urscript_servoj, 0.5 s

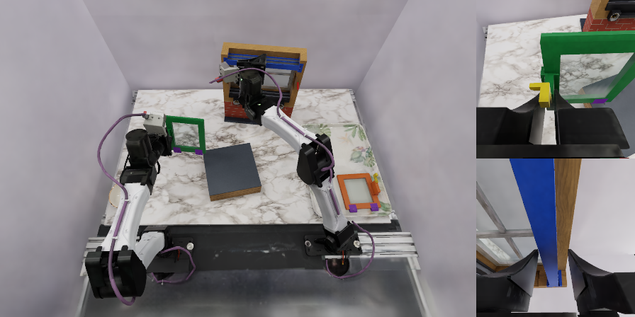R joints 36 133 124 11 43 -91, 592 -57 333, 99 -14 1, -1 -1 100, 46. L joints 1 55 41 -5 11 2, 340 286 216, 93 -16 -33, -17 -99 1, 12. Camera -167 47 949, 50 -1 -87, -2 -100 0
servoj([0.6223, 2.3258, 2.1664, 0.1870, 0.7568, -1.5798]) # right
rq_move(115) # right
servoj([0.0232, 0.9679, 0.7167, -0.0790, 0.1917, 0.0430]) # left
rq_move(219) # left

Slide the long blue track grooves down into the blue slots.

servoj([0.6186, 2.3326, 2.1757, 0.1735, 0.7447, -1.5795]) # right
rq_move(117) # right
rq_move(255) # left
